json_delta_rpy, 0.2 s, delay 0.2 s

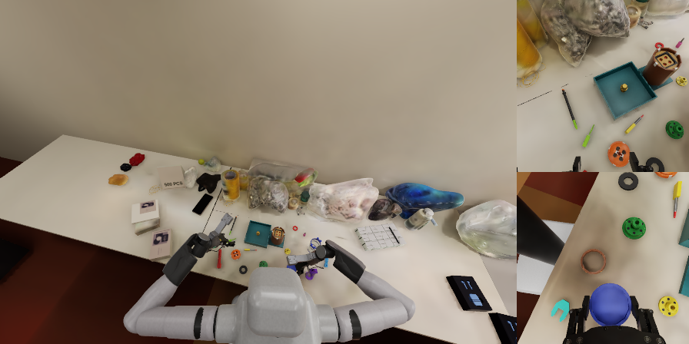R 265 -141 84, -7 50 -86, 99 14 0, 57. L 388 223 192, 43 -33 -84, -61 -79 0, 70. Camera -42 72 1269, 65 -1 -76, 0 -100 2

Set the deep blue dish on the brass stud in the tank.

{"right": {"position": {"x": 0.8, "y": 1.5, "z": 0.5}, "rotation": {"roll": 0.1, "pitch": -0.1, "yaw": 0.1}, "grip": 0.70}}
